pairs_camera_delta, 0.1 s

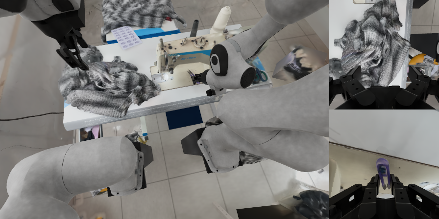R 178 -187 720, -31 -25 92, -87 47 -17, 19. L -265 -176 418, 0 29 96, 21 94 -29, 85. Camera 660, 0 -32 -95

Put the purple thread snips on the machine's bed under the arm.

R: position x=-3 y=-4 z=+3 rotation rx=+0.0 ry=-0.2 rz=+0.4 grip=-19
